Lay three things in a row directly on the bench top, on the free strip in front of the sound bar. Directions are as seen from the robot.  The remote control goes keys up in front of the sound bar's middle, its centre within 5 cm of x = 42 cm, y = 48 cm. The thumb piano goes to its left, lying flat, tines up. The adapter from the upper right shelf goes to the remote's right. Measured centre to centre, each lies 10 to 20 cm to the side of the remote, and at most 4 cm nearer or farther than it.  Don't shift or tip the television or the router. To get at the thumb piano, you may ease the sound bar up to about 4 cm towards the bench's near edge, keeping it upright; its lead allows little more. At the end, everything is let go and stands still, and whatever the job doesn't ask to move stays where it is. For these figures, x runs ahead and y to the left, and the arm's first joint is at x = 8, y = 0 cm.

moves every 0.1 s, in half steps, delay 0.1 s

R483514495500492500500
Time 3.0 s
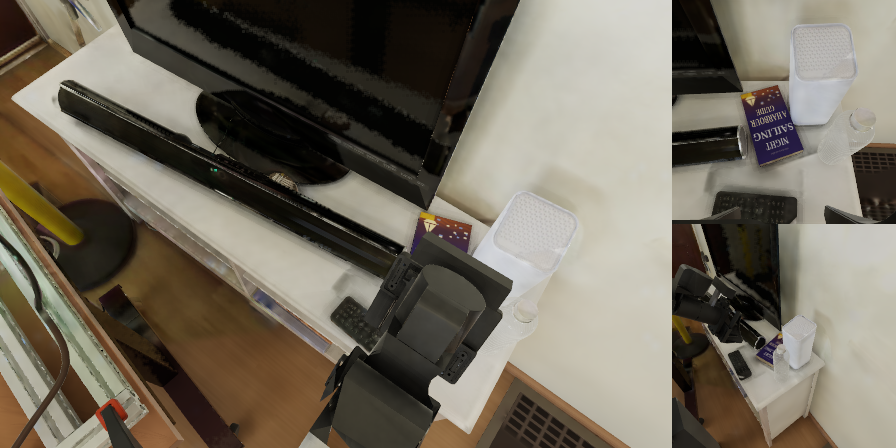C563 R531639288544567560582498442073

R466530487499486502500
R445550481497478503500
R430572476494470505500
R438568483492472506500
R438568483492470506500
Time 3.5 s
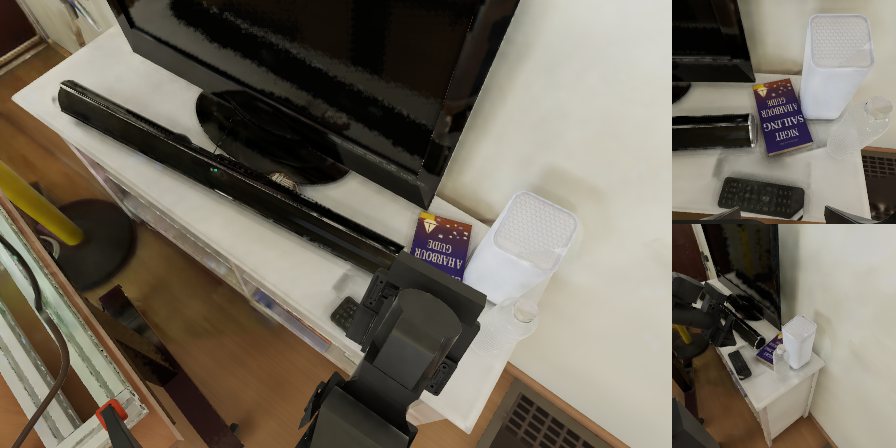C563 R524643285539566564586499449073

R436566484494470505500
R429574478494468505500
R424578474492466504500
R426576477492466504500
R428574477492466504500
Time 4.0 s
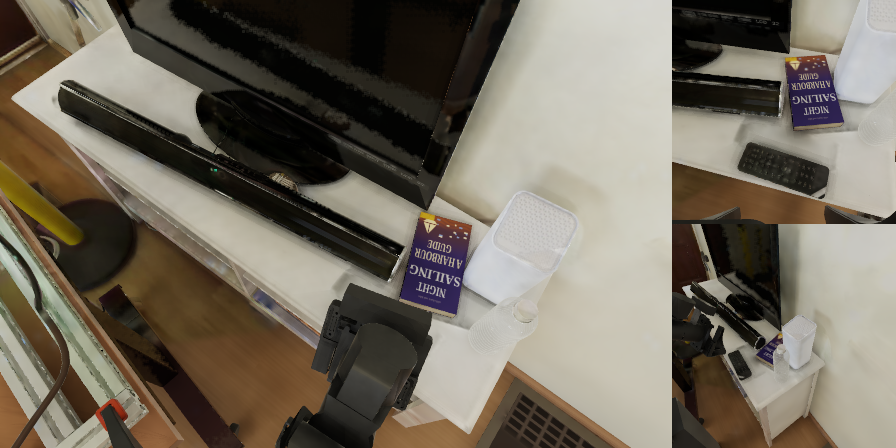C563 R511655280525568569594499467073

R428576475492466504500
R429578473493466502500
R429578473493466502500
R427578473492466504500
R429578473492466504500
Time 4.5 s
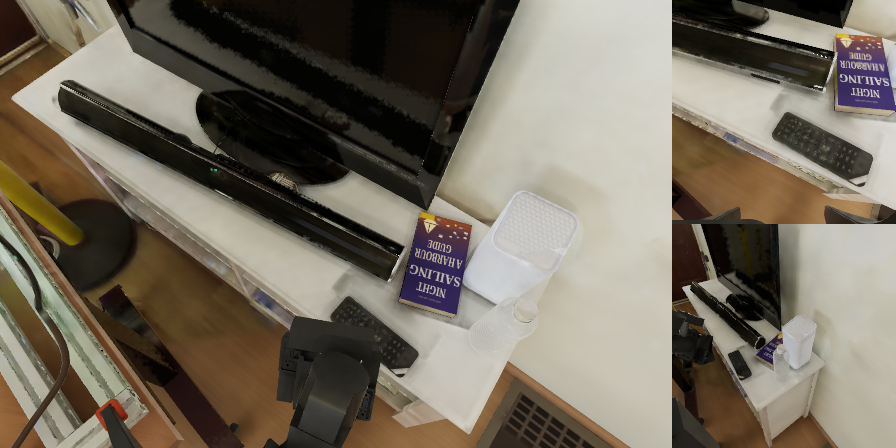C563 R499665276511570571599499485073

R431576472492468504500
R431576472491470501500
R439570473491474501500
R449562476493478502500
R471548480494488500500
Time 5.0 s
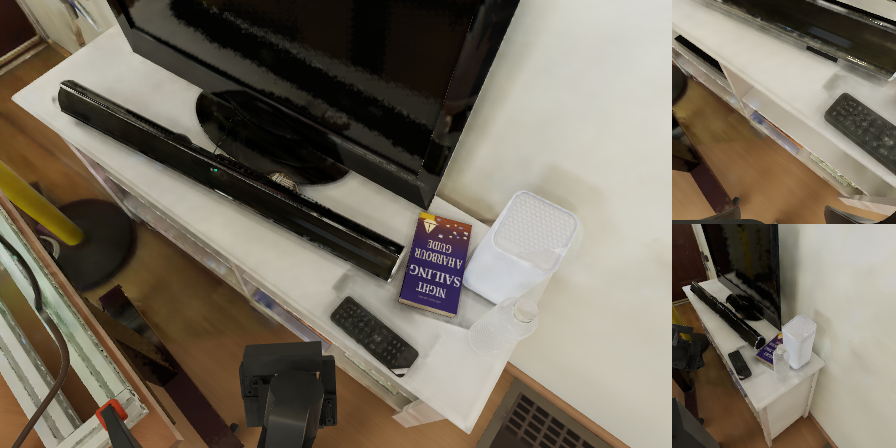C563 R485676271495571570600500507073

R476544482494492500500
R478542485494492500500
R479544481491494501500
R483544480491496501500
R489538482492498500500
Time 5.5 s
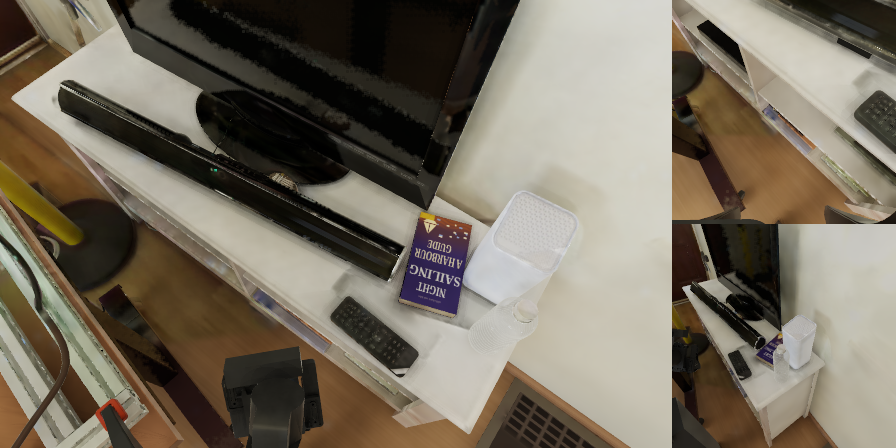C563 R480680270488571569599500517073

R488538484492500500500
R491538482492500500500
R491538482492500500500
R493538481492502500500
R495534484492502500500
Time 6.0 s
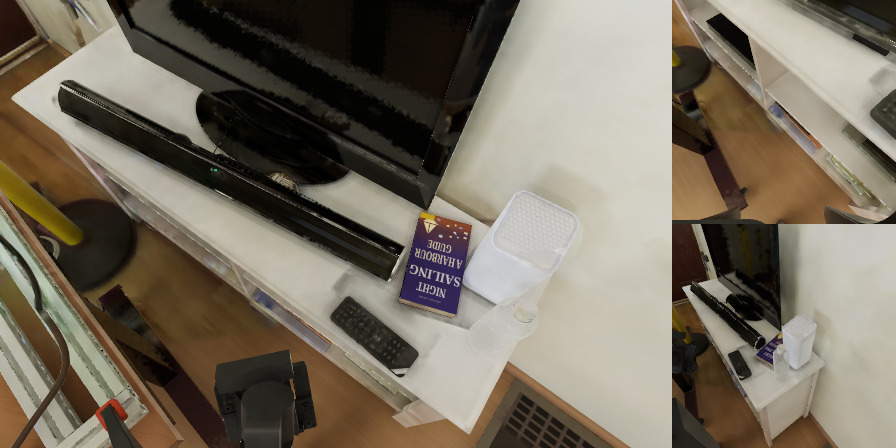C563 R477683269485571569598500521073

R500530485492504500500
R504528487492504500500
R504528487492504500500
R504528487492504500500
R502528486492504500500
R504524487492504500500
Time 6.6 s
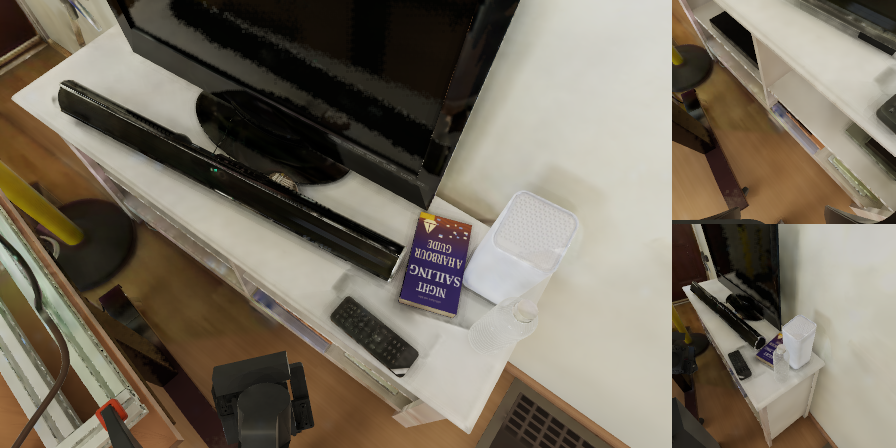C563 R476684268484571568598500522073

R503514490494504498500
R501506496
R501504498
hold
hold
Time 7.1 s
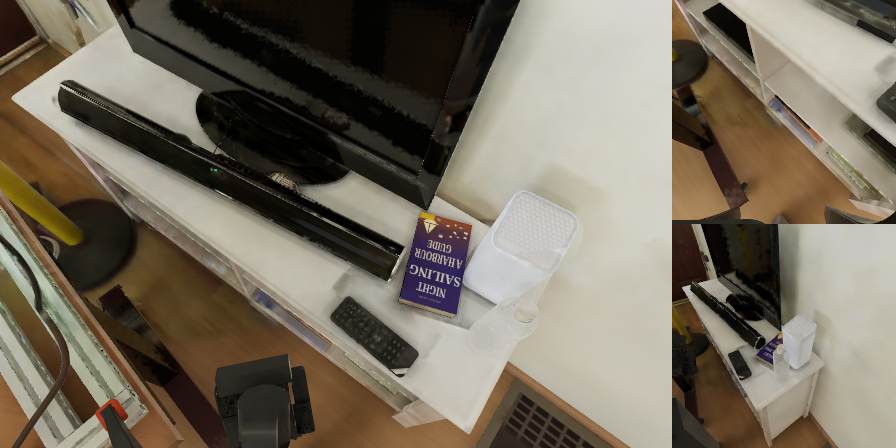C563 R477686267486573567598500520073

hold
hold
R499514510499506502500
R500528521497512501500
R499546535497522501500
R500554546500528500500
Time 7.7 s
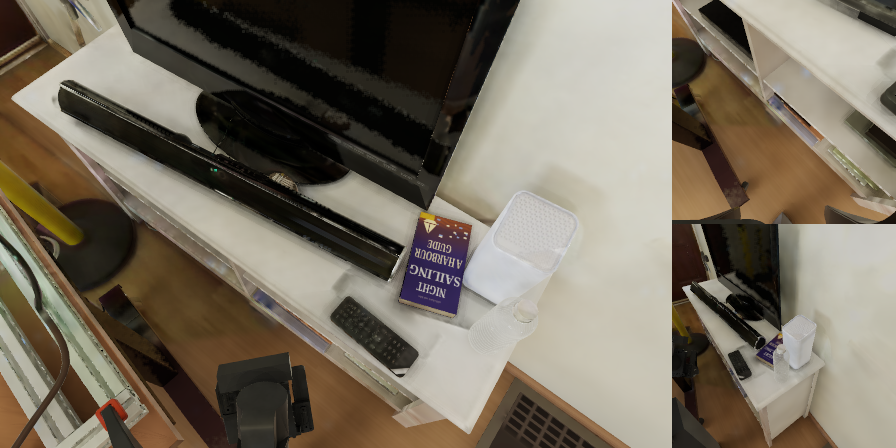C563 R476690268488575565598501518073

R502554561506534500500
R504548575513540500500
R505544583519542500500
R503542589525542501500
R505540592529542501500
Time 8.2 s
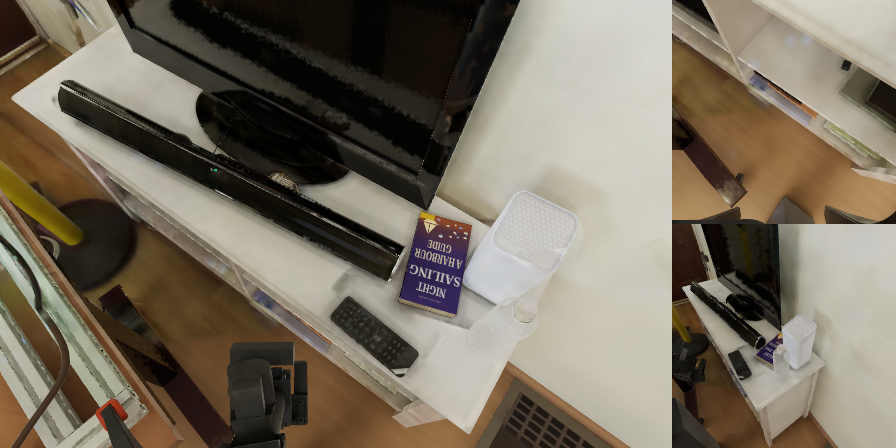C563 R476708273503582557600498497073

R502540593529540501500
R500542592529540501500
R498542598533540502500
R495518597534530504500
R493516596534530504500
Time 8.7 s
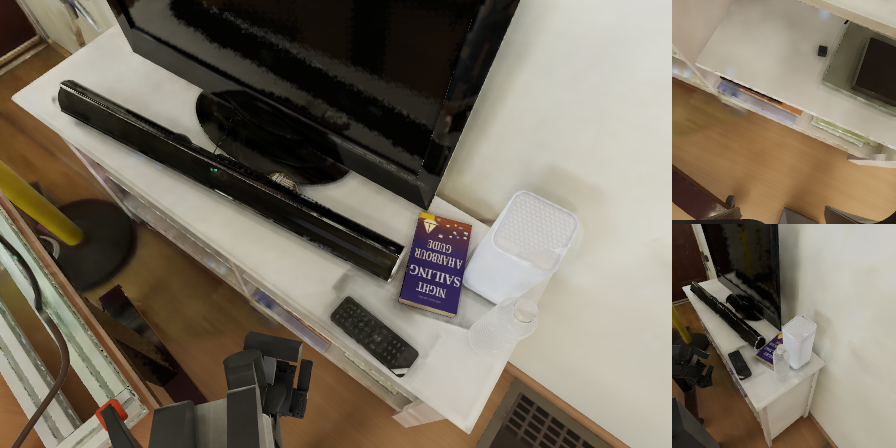C563 R478722278517581556597495478073

R495520591530530503500
R494530578525526501500
R497530562518524502500
R498524552516522501500
R498522547515518500500
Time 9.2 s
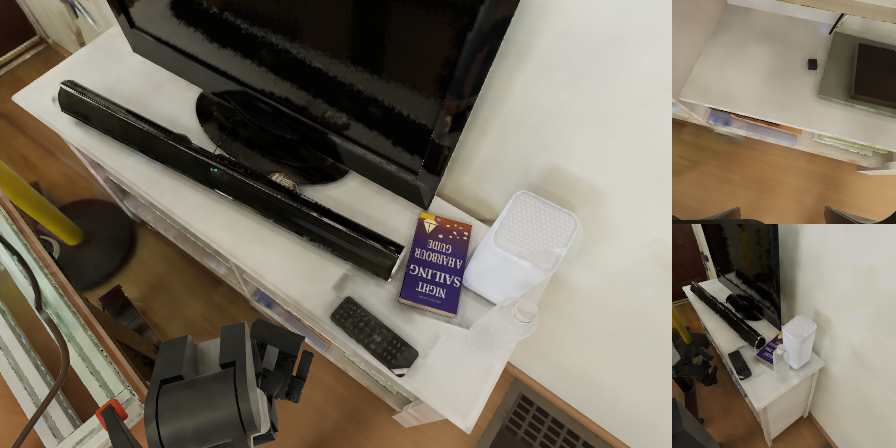C563 R477730287527575560593497463073

R496520541513516500500
R498516533510512501500
R497514529510510501500
R499512529508510500500
R497514529506508500500
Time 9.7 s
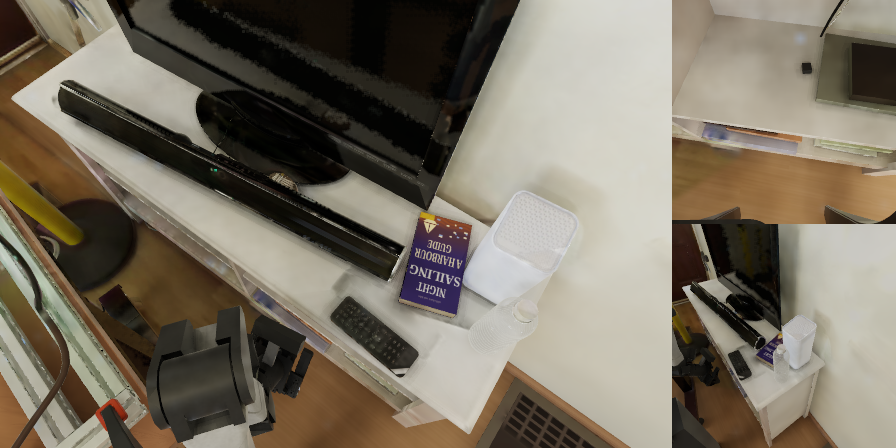C563 R477734291532572561589498455073

R497516529506508500500
R497516524506506500500
R497512516504504501500
R497506516
R497502518
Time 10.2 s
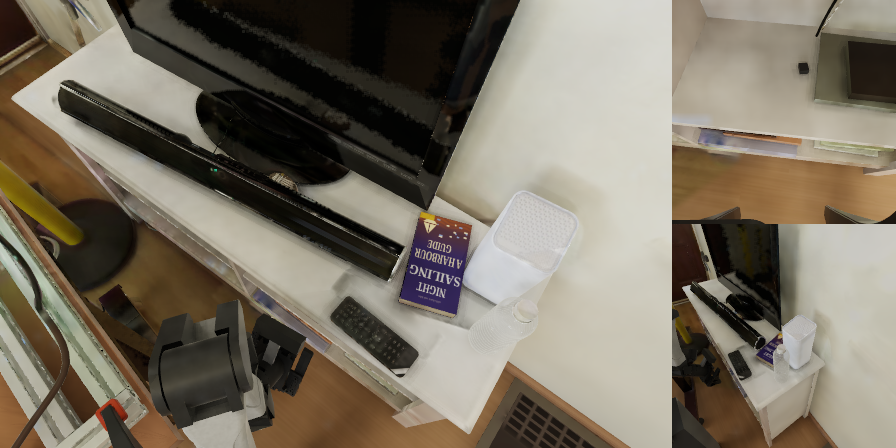C563 R478736292535571561588498452073

R497502518
R497502518
R497502516
R500502508
hold
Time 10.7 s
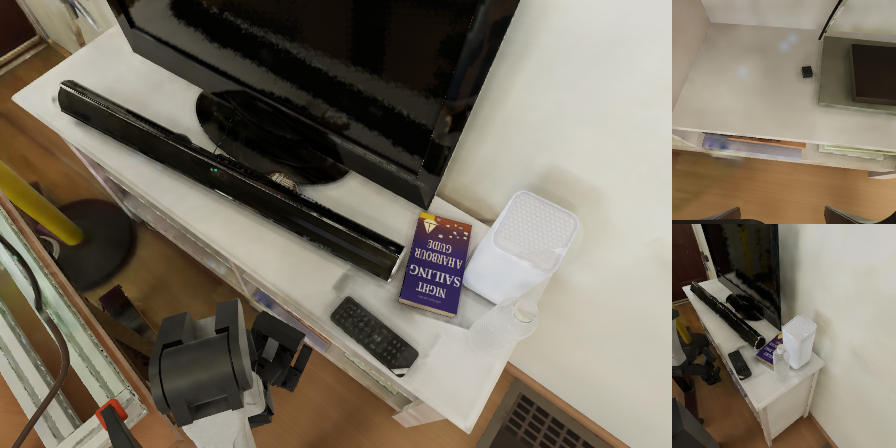C563 R477736295534570562588500452073

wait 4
R503480490498492499500
R505460483497484501500
R508432473496470501500
R508408473497460503500
R507400477495452503500
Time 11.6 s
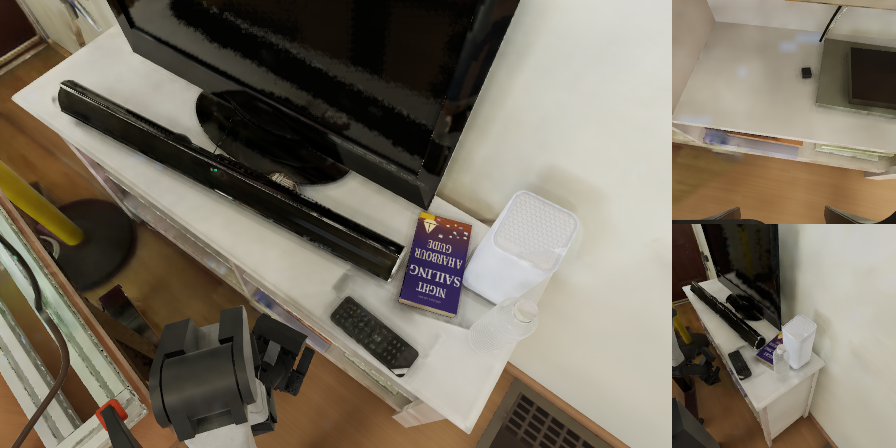C563 R479731292531571563590500456073

R505404472491446501500
R504416459485444500500
R506432441478442497500
R508448429471442497500
R508458421466440496500
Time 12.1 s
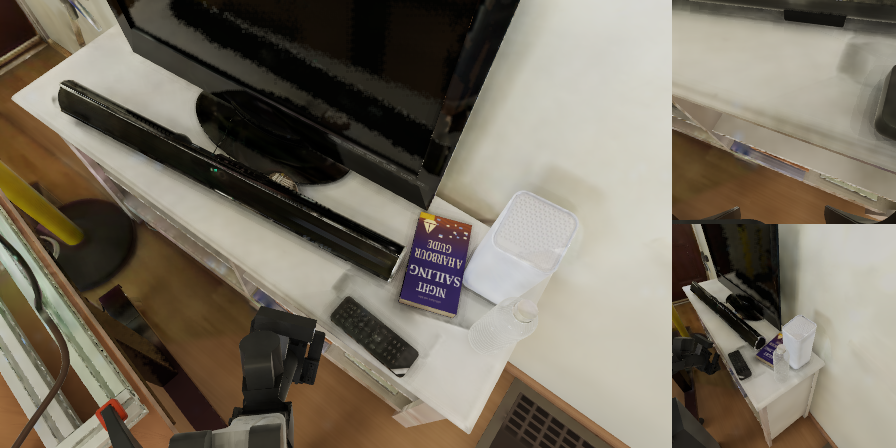C563 R482706294514565575598503479073

R509464419463440497500
R508460427463438499500
R511450438466436500500
R514442443471432499500
R519442447473428500500
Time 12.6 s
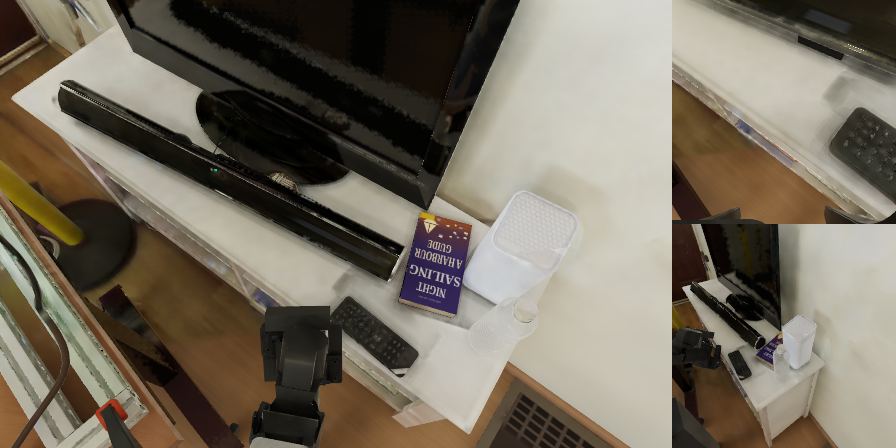C563 R491691288497573568600497508073

R524442451474426502500
R530450463478426504500
R532462472479428506500
R512484470483440507500
R516494476485444508500
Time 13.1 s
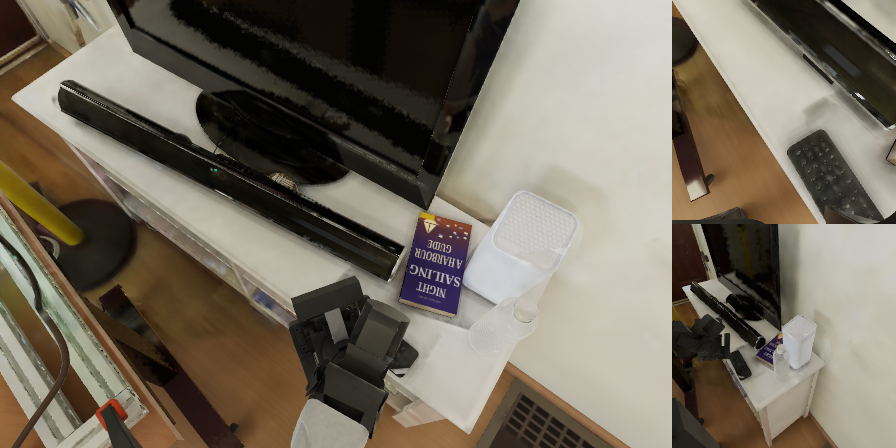C563 R504680288481579558593495537073

R526496485489446507500
R537496495491452508500
R541492504494454505500
R529490507496456505500
R523490507496460505500
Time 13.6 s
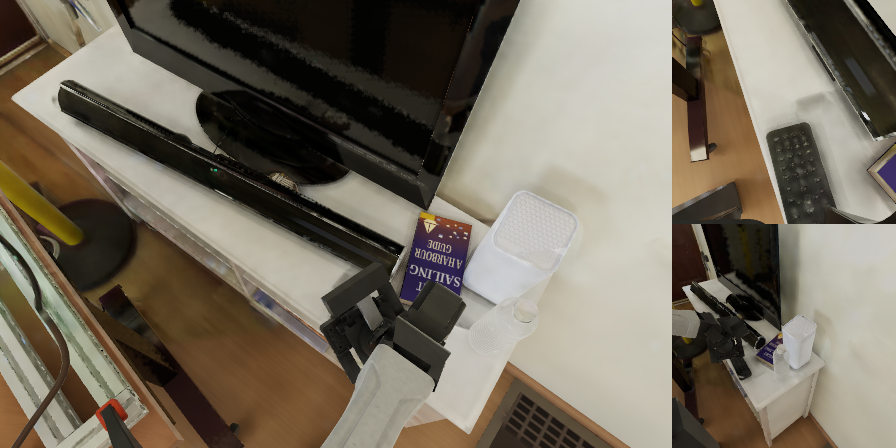C563 R516680291466583545579499562073

R511492499498470506500
R499500496498474508500
R490508497498478508500
R491512501500480508500
R491510501500482508500
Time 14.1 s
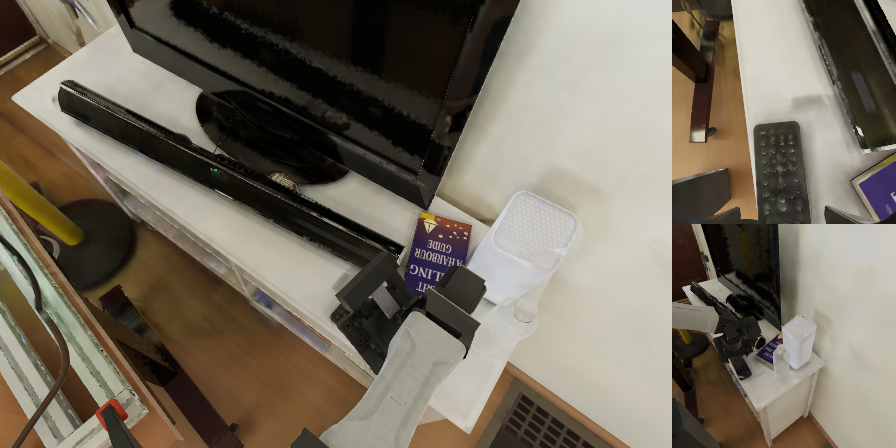C563 R520681293461583539570499571073

R489502501502486507500
R489500501502490507500
R487502502502492507500
R487506502502492507500
R488510505502492507500
